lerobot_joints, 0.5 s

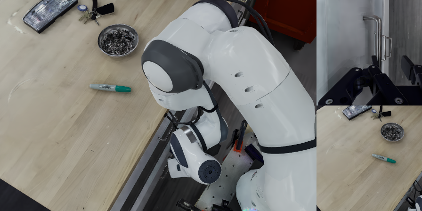R joints -6 58 5 -143 -157 133 61, 280 -32 -277, 37 -25 -89, -93 -13 -35, 42. Camera 153 297 819, 27 -37 -89, -81 -59 0
{"j1.pos": -5.7, "j2.pos": 58.3, "j3.pos": 4.5, "j4.pos": -142.7, "j5.pos": -157.3, "j6.pos": 133.5, "j7.pos": 61.5, "grip.pos": 48}

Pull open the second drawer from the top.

{"j1.pos": -3.6, "j2.pos": 44.6, "j3.pos": 5.6, "j4.pos": -151.2, "j5.pos": -150.8, "j6.pos": 141.5, "j7.pos": 57.6, "grip.pos": 47}
